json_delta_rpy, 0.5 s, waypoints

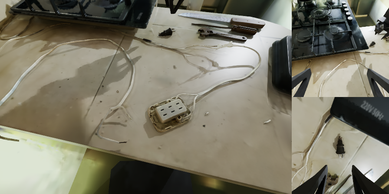R 672 -56 98, -1 3 -100, 98 22 0, 43. L 538 263 266, 76 -32 -57, -38 -92 0, 99. Base. Camera 216 24 304, 51 1 -86, 0 -100 -1

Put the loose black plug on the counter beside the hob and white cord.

{"right": {"position": {"x": -27.7, "y": -72.5, "z": 79.3}, "rotation": {"roll": -2.1, "pitch": -0.6, "yaw": 0.8}, "grip": 1.00}, "left": {"position": {"x": 0.1, "y": -0.3, "z": 0.0}, "rotation": {"roll": 0.0, "pitch": 0.0, "yaw": -0.1}}, "base": {"forward": -0.1, "left": -0.1, "turn_left": 0.0}}
